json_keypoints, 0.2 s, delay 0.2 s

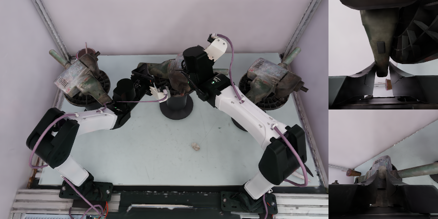R 416 -82 313, 94 -5 -32, -20 -86 -46, 24. L 431 99 238, 88 -46 -6, -13 -12 -98, 39. Camera -192 -49 967, 52 8 -85, 8 -100 -4
{"right": {"points": [303.1, -76.9, 351.6, 420.9, -63.3, 322.8, 412.1, -101.4, 302.5]}, "left": {"points": [324.8, 154.2, 245.4, 427.1, 95.2, 209.1, 434.8, 102.3, 267.3]}}

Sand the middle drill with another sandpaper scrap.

{"right": {"points": [323.5, -74.5, 344.0, 436.8, -71.6, 303.5, 432.3, -89.0, 294.7]}, "left": {"points": [324.8, 154.2, 245.2, 429.6, 97.6, 228.1, 432.2, 100.0, 247.7]}}
